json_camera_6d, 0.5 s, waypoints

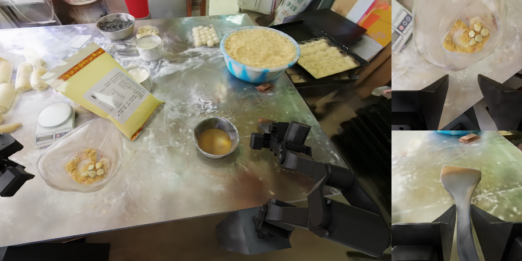R 306 25 719, 5 -28 96, 100 6 -4, 18. L -505 123 509, 11 39 91, 85 44 -29, 46. Camera 664, 0 -55 -84
{"right": {"position": [0.306, 0.025, 0.719], "rotation": [0.043, -0.957, -0.285, 0.998, 0.055, -0.035], "gripper": 0.018}, "left": {"position": [-0.505, 0.123, 0.509], "rotation": [0.513, -0.810, 0.283, 0.851, 0.439, -0.289], "gripper": 0.046}}

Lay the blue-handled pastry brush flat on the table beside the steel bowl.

{"right": {"position": [0.305, 0.047, 0.746], "rotation": [0.049, -0.957, -0.286, 0.998, 0.061, -0.034], "gripper": 0.004}, "left": {"position": [-0.505, 0.124, 0.509], "rotation": [0.513, -0.811, 0.281, 0.851, 0.439, -0.289], "gripper": 0.046}}
